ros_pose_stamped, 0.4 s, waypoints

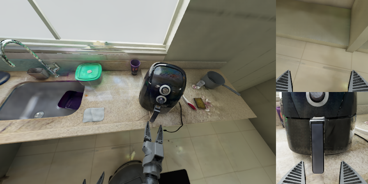R 623 -242 72, 77 -49 -41, -53 -85 0, 74. L 427 225 -234, 48 -1 -88, 1 -100 2, 119. Base. Camera 596 -67 625, 45 -23 -86, -28 -95 10
right_pose: {position: {x: 0.6227, y: -0.2422, z: 0.0718}, orientation: {x: 0.808, y: -0.233, z: 0.520, w: 0.152}}
right_gripper: {position: 0.0744}
left_pose: {position: {x: 0.4272, y: 0.2250, z: -0.2342}, orientation: {x: 0.969, y: 0.006, z: 0.247, w: 0.008}}
left_gripper: {position: 0.1190}
base: {forward: 0.0000, left: 0.0000, turn_left: 0.000}

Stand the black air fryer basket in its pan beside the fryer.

right_pose: {position: {x: 0.6428, y: -0.2448, z: 0.0647}, orientation: {x: 0.834, y: -0.242, z: 0.476, w: 0.138}}
right_gripper: {position: 0.0604}
left_pose: {position: {x: 0.4271, y: 0.2250, z: -0.2343}, orientation: {x: 0.969, y: 0.006, z: 0.247, w: 0.008}}
